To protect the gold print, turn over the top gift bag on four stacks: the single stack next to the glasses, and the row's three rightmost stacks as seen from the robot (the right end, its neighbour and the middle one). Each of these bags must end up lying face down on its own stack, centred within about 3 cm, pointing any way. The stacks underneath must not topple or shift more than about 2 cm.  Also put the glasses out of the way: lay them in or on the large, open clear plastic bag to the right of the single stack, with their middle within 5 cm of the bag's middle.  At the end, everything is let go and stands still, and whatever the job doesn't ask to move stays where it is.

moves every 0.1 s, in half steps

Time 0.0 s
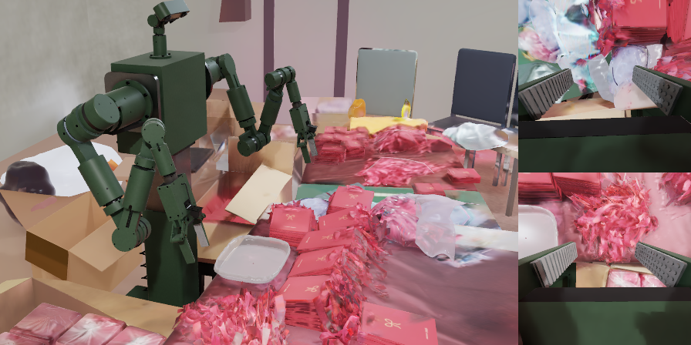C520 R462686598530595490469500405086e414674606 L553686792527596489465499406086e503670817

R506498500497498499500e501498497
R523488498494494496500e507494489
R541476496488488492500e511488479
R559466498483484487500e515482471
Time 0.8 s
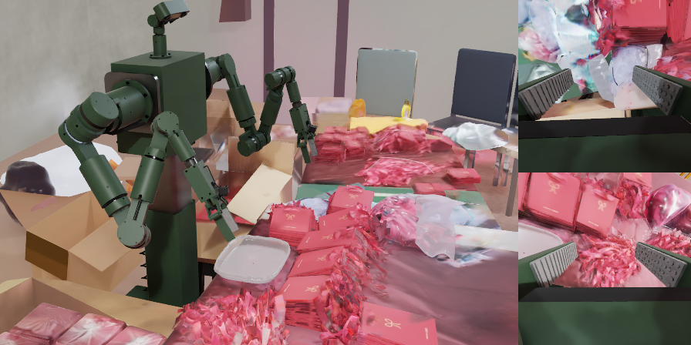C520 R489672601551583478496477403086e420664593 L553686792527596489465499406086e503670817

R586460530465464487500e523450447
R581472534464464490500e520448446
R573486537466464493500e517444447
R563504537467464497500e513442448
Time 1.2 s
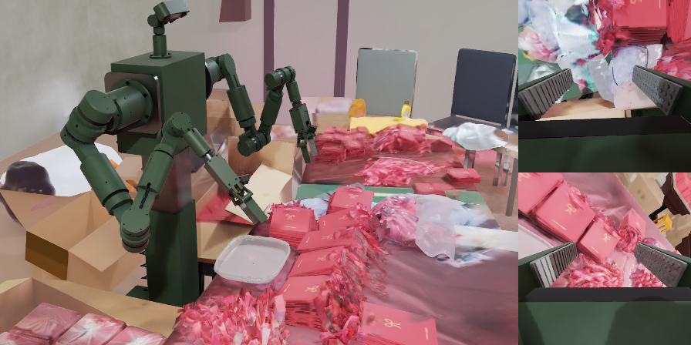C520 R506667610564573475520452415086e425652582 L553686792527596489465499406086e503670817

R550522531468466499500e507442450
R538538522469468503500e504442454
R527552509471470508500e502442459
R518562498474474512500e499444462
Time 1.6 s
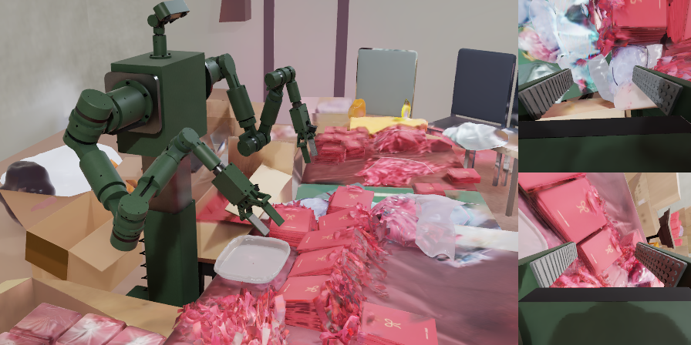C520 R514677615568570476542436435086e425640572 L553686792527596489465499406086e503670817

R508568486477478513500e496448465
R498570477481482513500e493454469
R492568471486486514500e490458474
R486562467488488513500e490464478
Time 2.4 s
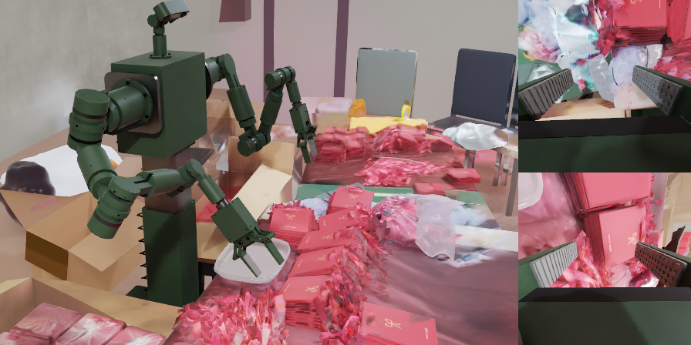C520 R510702606559577475564437456086e422626563 L553686792527596489465499406086e503670817

R498504494e499496498
hold
hold
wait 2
R508508497500500500460
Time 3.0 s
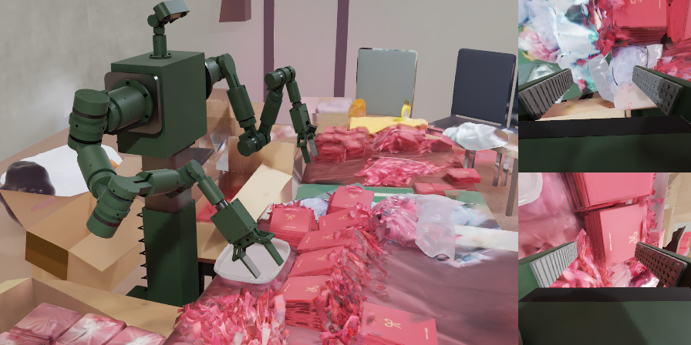C520 R511703605559577475564437457082e422625563 L553686792527596489465499406086e503670817

R512518493500502500460
R514520493500502500464
R514520493500500500484e491524505
R514520493e491526505
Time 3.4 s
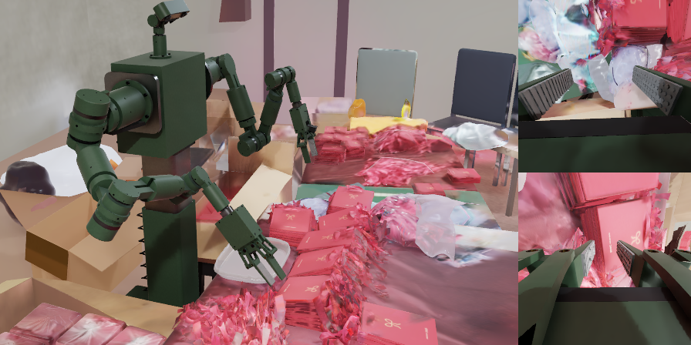C520 R514706603559576474564436456036e422628563 L553686792527596489465499406086e503670817

R512522493500500500505
R514520493
R514520493
R509522497
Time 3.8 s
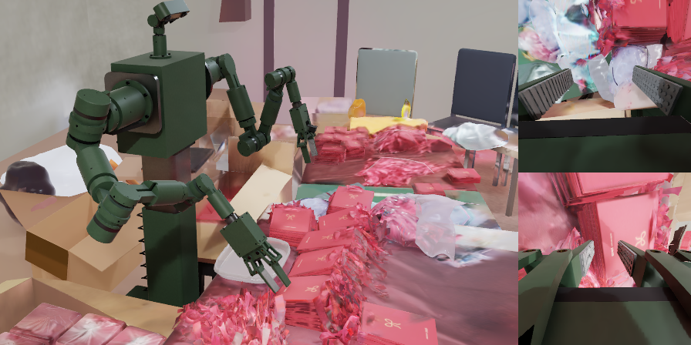C520 R517711602559576474563436456039e422630564 L553686792527596489465499406086e503670817

R504526499
R491518503
R480508509
R476506511
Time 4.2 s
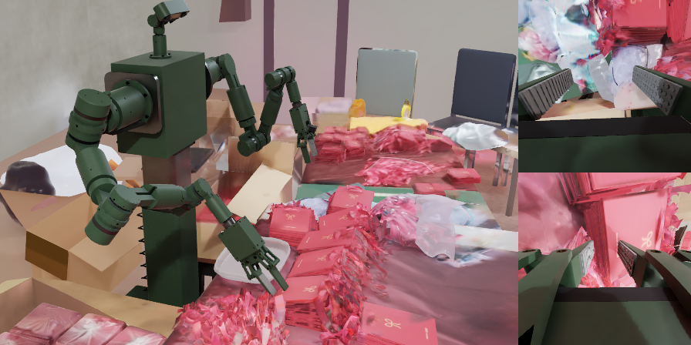C520 R515714603559576474563436456039e421633565 L553686792527596489465499406086e503670817

R476506511
R487500505495502487500
R497492499488502474500
R505494496486498473500
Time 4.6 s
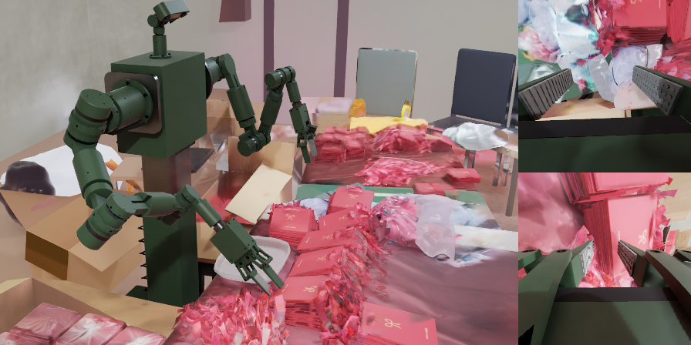C520 R513713603567568470556428459039e418637566 L553686792527596489465499406086e503670817

R514494491483496472500
R515496488480496475500
R513498489478494476500
R507490495482494479500
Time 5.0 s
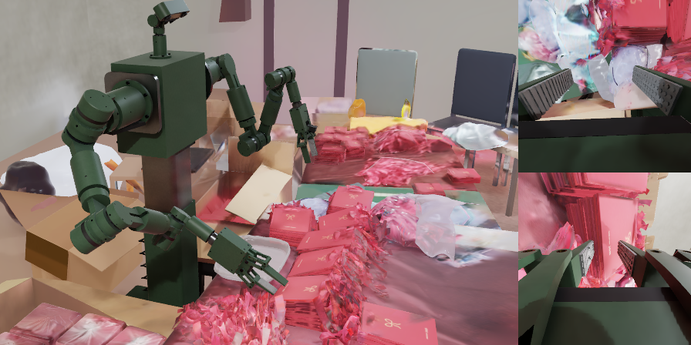C520 R517711601581545464538411475039e415644569 L553686792527596489465499406086e503670817

R499482503486498486500
R497478503488498485500
R497476503487496483500
R497478503486498484461e509510512
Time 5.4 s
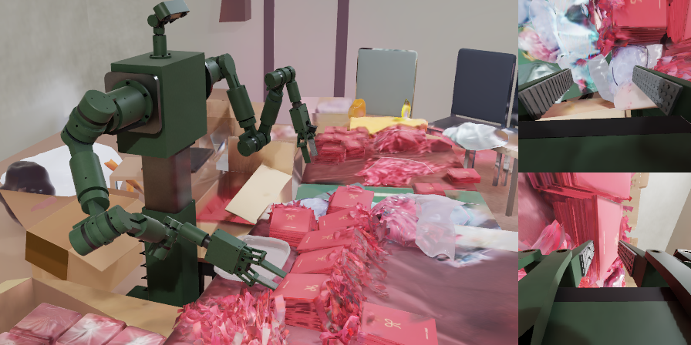C520 R516706601587531461527405485033e415648571 L553686792527596489465499406086e503670817

R495478504488500485461e511512513
R498476505491498488473
R499478503495498491493
R502478499
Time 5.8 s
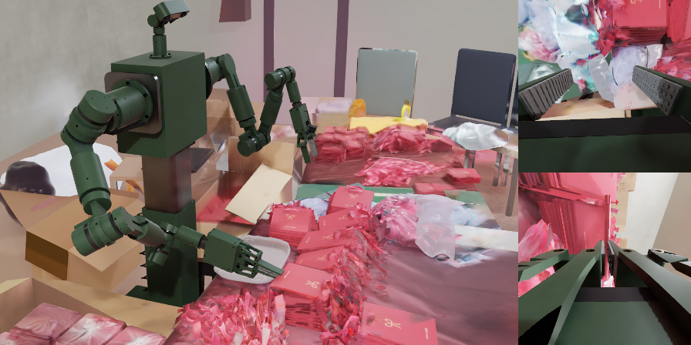C520 R516701602589521460519402491004e416649573 L553686792527596489465499406086e503670817

R504480499
R504478499505502496500
R502476499512504493497
R500476500522506490497
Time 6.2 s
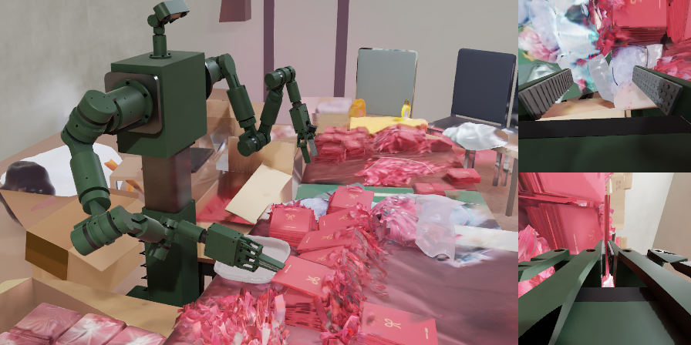C520 R516695601589520460515403483004e415648572 L553686792527596489465499406086e503670817

R499478498529508487497
R497478499533506486497
R498476501533506486497
R499476498531508486497
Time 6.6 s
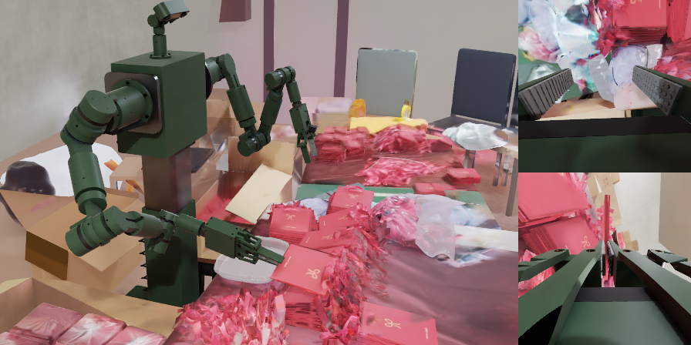C520 R516690601589520460502409458004e412648570 L553686792527596489465499406086e503670817

R500478500531508486497
R500478500533508486497
R500478500533508486497
R500478500531508486497
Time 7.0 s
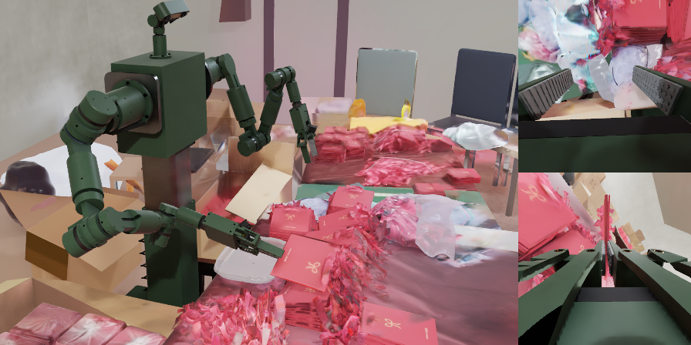C520 R516685601589521460489423437004e410648570 L553686792527596489465499406086e503670817

R500478500531508486497
R500478500522504490497
R499476498511502494497
R499486498
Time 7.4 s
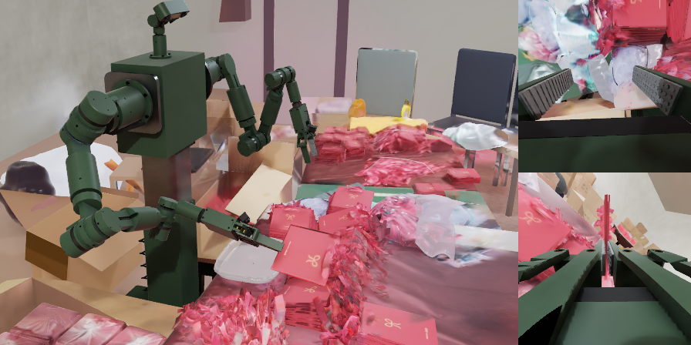C520 R516680601589520460483433427004e408648569 L553686792527596489465499406086e503670817

hold
hold
hold
R500500500535508485497
R500500500572516469497
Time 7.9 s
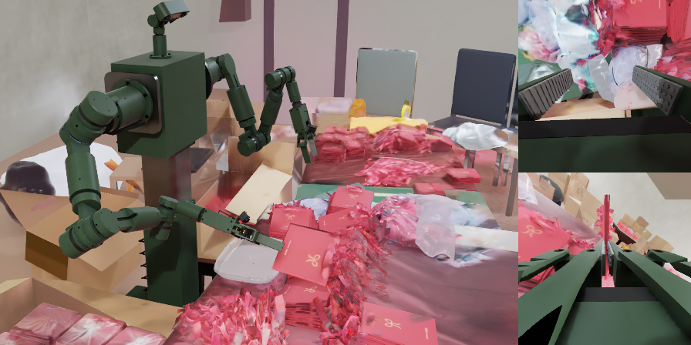C520 R516680601589521460473452416004e407649570 L553686792527596489465499406086e503670817

R498502501577518465497
R498502501575518466497
R500502500576516468497
R499502498575516466497
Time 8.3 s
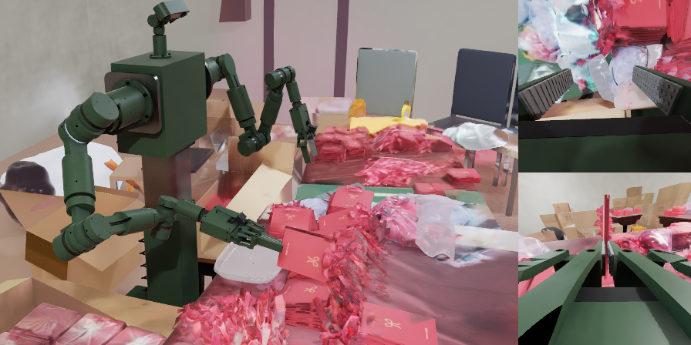C520 R516680601589521460457518412004e401653572 L553686792527596489465499406086e503670817

R497502499575518466497
R498502501576518468497
R498512501556512477497
R498522501536504487497
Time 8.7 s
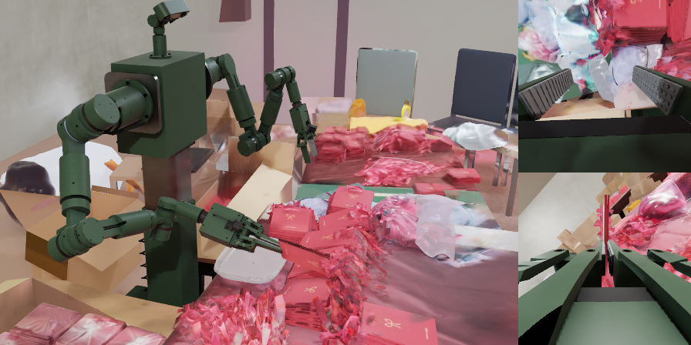C520 R516681602589521461457563435004e396656574 L553686792527596489465499406086e503670817

R499524503532502488497
R498524501532502488497
R498524501532502488497
R497524499530504489497
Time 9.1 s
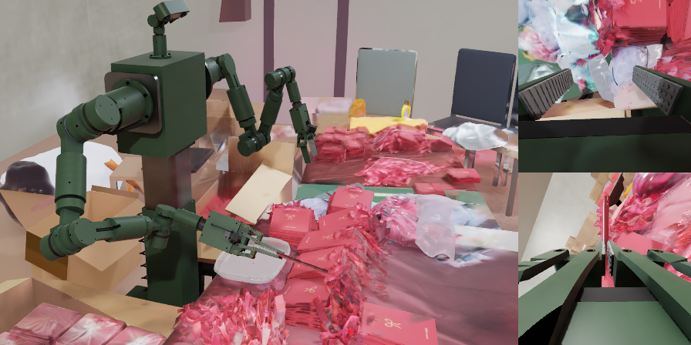C520 R516686602591522465463581455004e392656573 L553686792527596489465499406086e503670817

R498524501533504490497
R498522501533502490497
R499522498532502488497
R499524498532502488497
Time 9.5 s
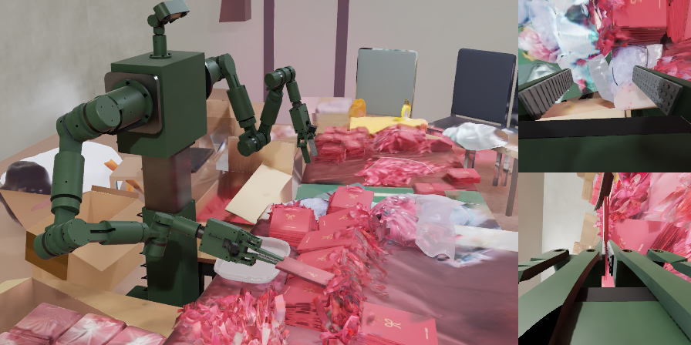C520 R516692602593522469471594482004e388656573 L553686792527596489465499406086e503670817

R498524501530502489497
R498524501530504489497
R498524501523502492497
R498524501515500494497
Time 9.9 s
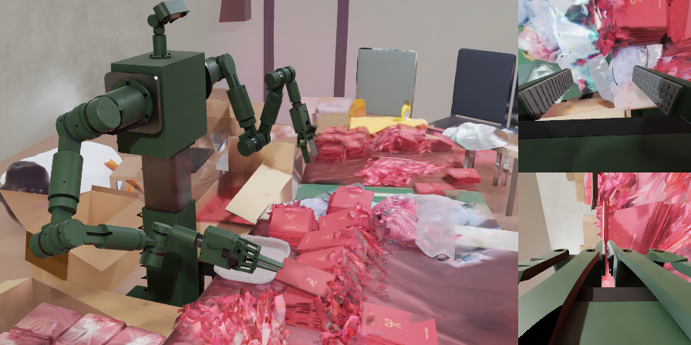C520 R516696603594521472478598501004e386657573 L553686792527596489465499406086e503670817

R500520500510502511538
R504516499508502527538
R508510499508500529530
R512510498508500529511
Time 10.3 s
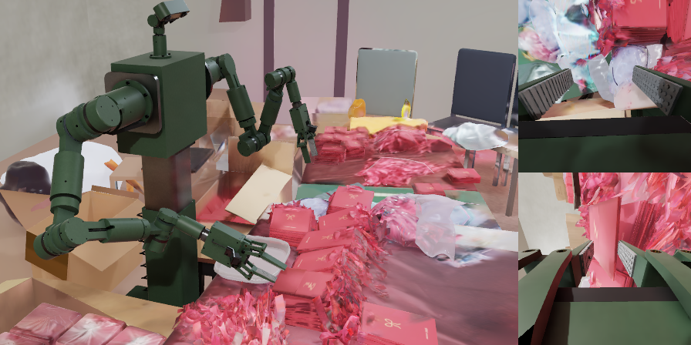C520 R516701602587541473460591509039e389655572 L553686792527596489465499406086e503670817

R514510497510500528500
R514512497510500528500
R514510497508500527500
R511508500508500527500
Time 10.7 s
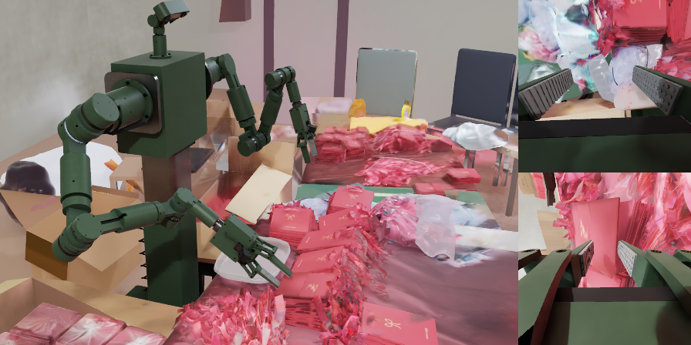C520 R519705601577559476443580515040e397652570 L553686792527596489465499406086e503670817

R508510499508502529500
R510510498508500529500
R499508503505500513500
R487504505
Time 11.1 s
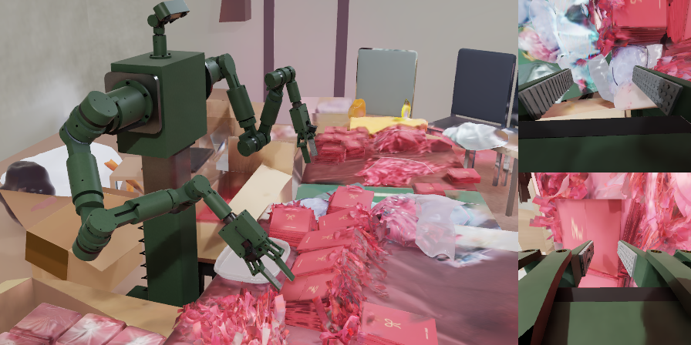C520 R519707602565573479430568519040e406649569 L553686792527596489465499406086e503670817

R487508505
R487502505
R482498504
R484500504
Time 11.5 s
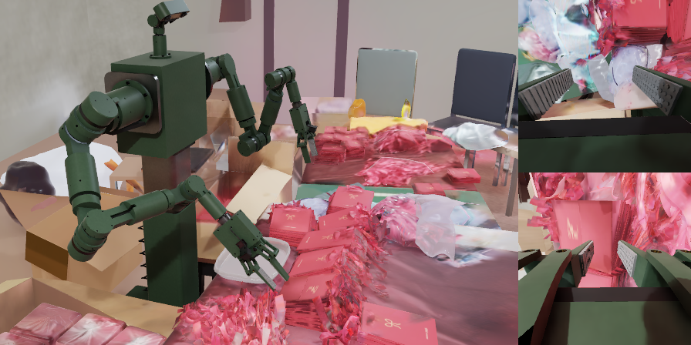C520 R515708603565573479429568519040e404649569 L553686792527596489465499406086e503670817

R487490505
R489480504
R491476503
R492476503
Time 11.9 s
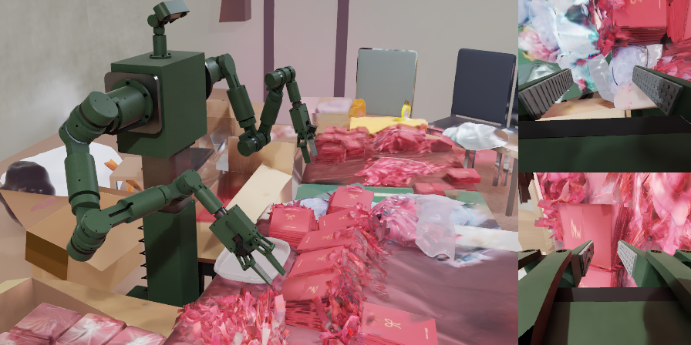C520 R513703603565573479429568520040e403649569 L553686792527596489465499406086e503670817

R494476502
R494474502
R496486501
hold
